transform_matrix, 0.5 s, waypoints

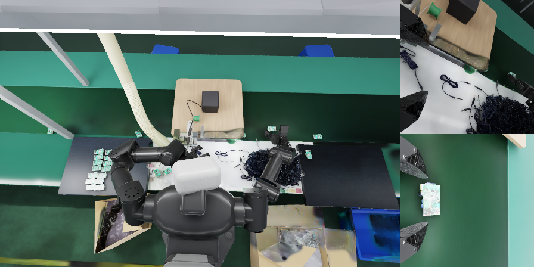R 579 -512 18, 76 0 -66, 0 -100 0, 73. L 312 -34 242, 51 -44 -74, -85 -42 -34, 75. Camera -40 -34 1407, 38 3 -92, 4 -100 -1
right matrix: 0.655 -0.001 0.756 0.579 -0.001 -1.000 -0.001 -0.512 0.756 0.000 -0.655 0.018; gripper: 0.073
left matrix: 0.161 -0.845 0.509 0.312 -0.798 -0.415 -0.437 -0.034 0.581 -0.336 -0.741 0.242; gripper: 0.075

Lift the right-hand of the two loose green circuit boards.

right matrix: 0.658 -0.001 0.753 0.560 0.000 -1.000 -0.001 -0.510 0.753 0.000 -0.658 0.058; gripper: 0.076
left matrix: 0.161 -0.846 0.509 0.312 -0.798 -0.415 -0.437 -0.034 0.581 -0.336 -0.741 0.242; gripper: 0.076
